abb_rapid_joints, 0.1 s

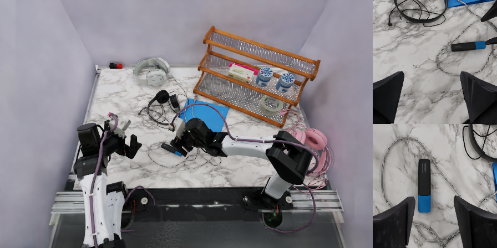R joints 56 96 53 6 -4 -8, 237 70 83, 37 71 -59, 90 -43 5, 57. L joints 15 35 38 -43 41 26, 207 257 181, 72 -49 -49, -54 -84 5, 87. Camera -167 45 956, 49 -1 -87, -1 -100 1
T_ROB_R: MoveAbsJ [56.4,95.6,53.0,6.4,-4.4,-7.9], vmax, fine, tool0;
T_ROB_R: g_MoveTo 57.5;
T_ROB_L: MoveAbsJ [14.7,35.1,38.5,-42.9,41.4,25.6], vmax, fine, tool0;
T_ROB_L: g_MoveTo 86.7;

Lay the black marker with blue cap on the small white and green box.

T_ROB_R: MoveAbsJ [57.6,98.3,53.8,12.2,-4.2,-5.7], vmax, fine, tool0;
T_ROB_R: g_MoveTo 58.8;
T_ROB_L: g_MoveTo 87.2;
